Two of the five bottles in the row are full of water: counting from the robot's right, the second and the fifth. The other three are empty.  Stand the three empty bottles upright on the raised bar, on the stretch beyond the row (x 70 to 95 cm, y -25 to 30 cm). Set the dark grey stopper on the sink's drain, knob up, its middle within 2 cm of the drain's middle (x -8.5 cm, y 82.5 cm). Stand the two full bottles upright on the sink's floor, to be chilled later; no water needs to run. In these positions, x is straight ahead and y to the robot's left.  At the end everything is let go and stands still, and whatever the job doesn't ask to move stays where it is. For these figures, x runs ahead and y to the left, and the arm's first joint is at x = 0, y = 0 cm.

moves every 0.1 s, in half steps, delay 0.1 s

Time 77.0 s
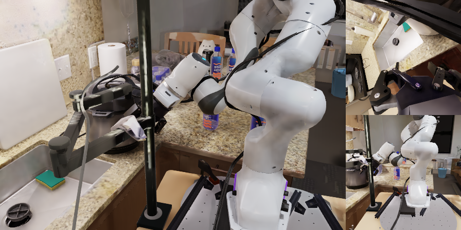C526 R466630484432573492563563545088e593521490

R523450581488542510500
R531450588486546511500
R533452591486548511500
R531454592484548511500
R531454592486550513500
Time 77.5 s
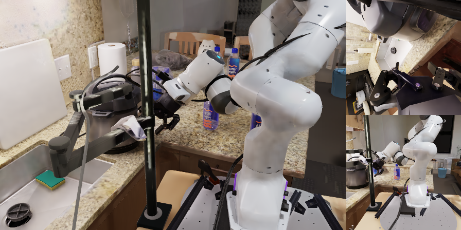C526 R477628494431572502571568517088e606522482

R532454594486550513500e581538454
R532452594488550514500e581542452
R534450597488548514500
R537452599490548514500
R539452601490548512500e567542447
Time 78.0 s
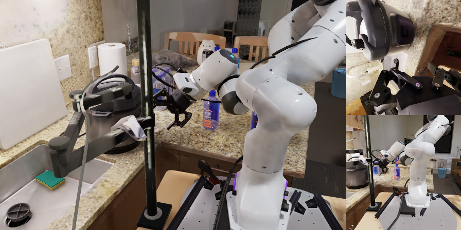C526 R487627505431571514569571483088e618525472

R539452599490550512500
R541450598490550514500
R541450598490550514500
R543448600490550514500e549540448
R545448601490550514500e542534452
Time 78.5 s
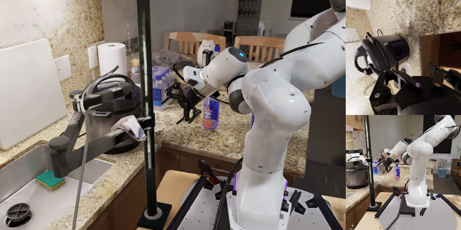C526 R499625518435571529554569451088e628530462

R549450601490550512500
R551450600490550510500
R554450602490550510500
R554448602490550510500
R556448604490550510500
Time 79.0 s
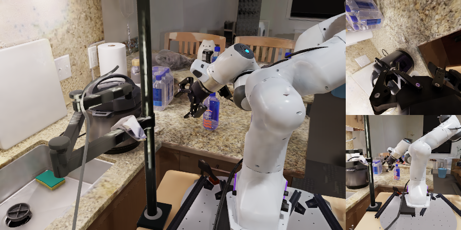C526 R509624529443573539530562428088e632533453

R558446605488550510500
R558444605488548512500
R560444605486546513500
R562444602484546511500
R561442600482544512500
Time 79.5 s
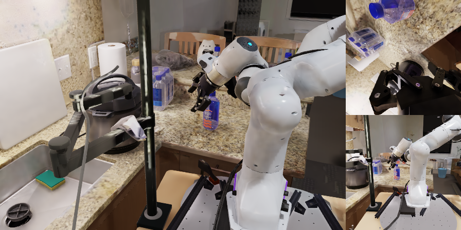C526 R520622539452576544502550414088e634533448

R561442598480544514500
R558442595483542515500
R556444593483542517500
R553444590485542519500
R551444586486544521500
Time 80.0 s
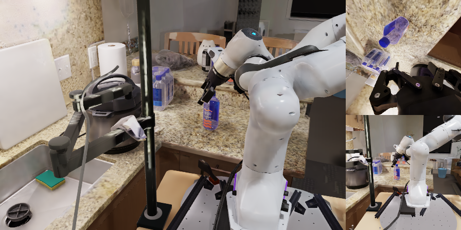C526 R529620548457580542475534409088e634533446

R548446583488544523500
R546448581490546524500
R543452577494546523500
R542456574497546525500
R538458572500546524500
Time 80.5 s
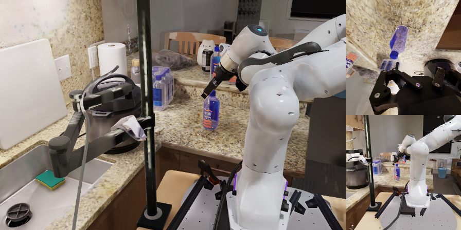C526 R538619556460580544442516420088e635534445

R536460573507546525500
R529460566509532517500e498498509
R528462562511532514500
R526460562513532514500
R522460561514526510500
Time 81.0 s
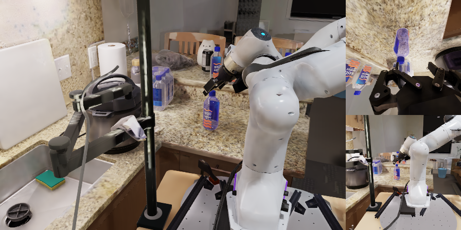C526 R542619559463577552422505437088e635534444

R521462559514528510500
R522464561514530512500
R517462558516524509500
R517466558516528509500
R517468560516534511500
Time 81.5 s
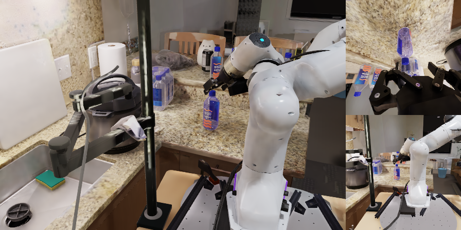C526 R544620561469574560412501453088e636535444

R513466559516528509500
R506462554514516508500
R503460548511508504500
R504462546511502502500
R506462544510502500500
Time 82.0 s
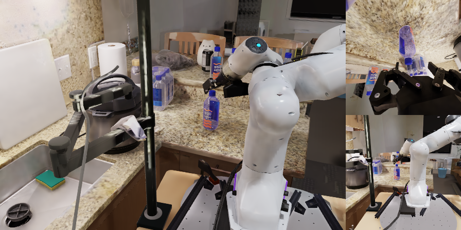C526 R545621563473571564407497463088e637539445

R506462544510500498500
R506466542510500498500
R504472532507500497500
R502484520506498497500
R501494508
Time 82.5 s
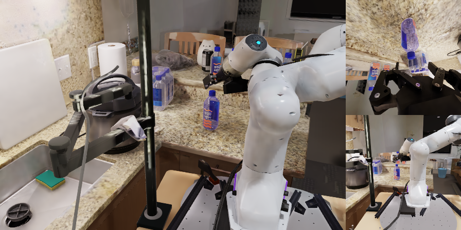C526 R545616568473569568407499464088e638541446

hold
R503502495
R503504495
R503504495
R503504495
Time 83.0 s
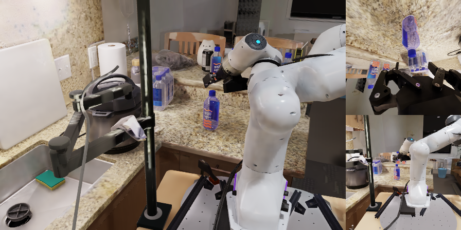C526 R546616569473568568407500464088e638541446

R503504495
R503504495
R503504495
R501504496
R501502496
R499502496
R499500496
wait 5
R499520506e505516513
R497564515e513548538
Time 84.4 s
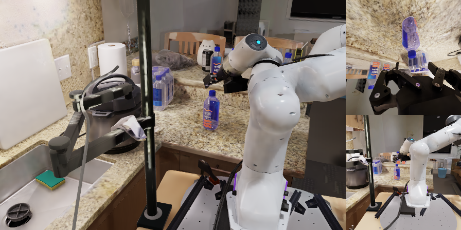C526 R546616568474569568407500464088e638542446

R491588518e518564552
R486572521e515560550
R482540522499502506500
R484512521499504506500
R490500520
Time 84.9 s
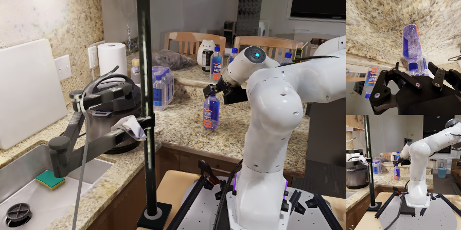C526 R546627569473569567407501462088e640548450

R495500517
R495500515
R494500513
R494500509
R497500505
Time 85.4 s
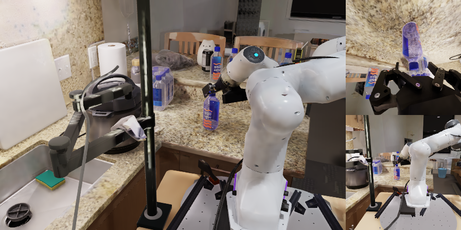C526 R545627570473569568407499464088e640549451

hold
hold
hold
hold
hold
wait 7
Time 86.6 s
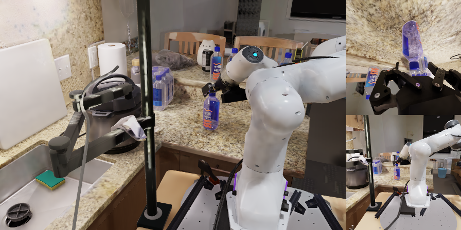C526 R545627571474569568407499464088e640549452

R497502496500498500460
R497502496500498500460
R497502496500498500460
R498500498500498500460
R498498498500498500460
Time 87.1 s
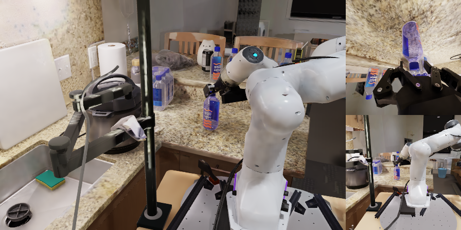C526 R545628571474569568407499464058e640549452

R498500500502498500460
R498498500502498500460
R500498500500500500462
R500500500500500500470
R500500500500500500472
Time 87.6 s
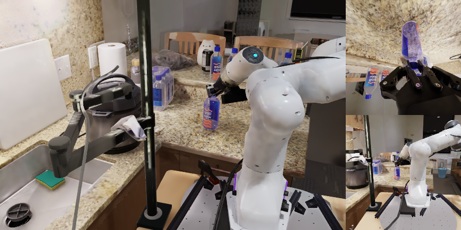C526 R545627571473568568407500464028e640549452

R500484500500500500472
R500470500500500500472
R500444500
R500420500
R500424502
R500444500
